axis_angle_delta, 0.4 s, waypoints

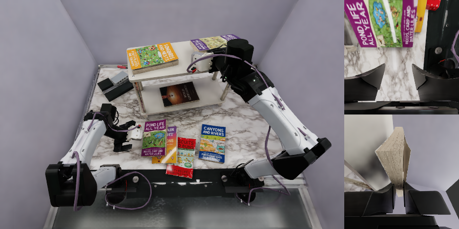R 420 -161 422, 95 18 -26, 25 7 96, 19. L 164 240 92, -3 -58 -81, -100 3 1, 80. Camera -110 43 851, 49 -1 -87, -1 -100 0

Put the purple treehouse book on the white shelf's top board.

right position: 3.6 -0.1 -3.4; rotation: 0.40 -0.75 -0.52 2.0; gripper: 0.0
left position: 0.1 0.0 0.0; rotation: 0.26 -0.45 0.85 0.7
